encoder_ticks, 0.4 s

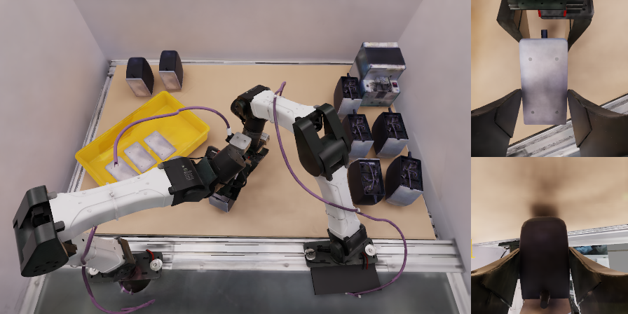R joints 32 128 101 -76 -26 62, 250 -27 63, -43 26 -86, -54 -84 2, 61. L joints -65 84 64 -35 -22 -26, 192 9 140, 56 -32 -77, -52 -85 -2, 60. Camera -117 -5 842, 47 -2 -88, -6 -100 -1
2406,3504,3192,1186,1750,2749,61,1303,3002,2778,1647,1798,1750,60

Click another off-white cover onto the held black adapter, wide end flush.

2406,3504,3192,1186,1750,2749,41,1303,3002,2774,1647,1799,1750,40
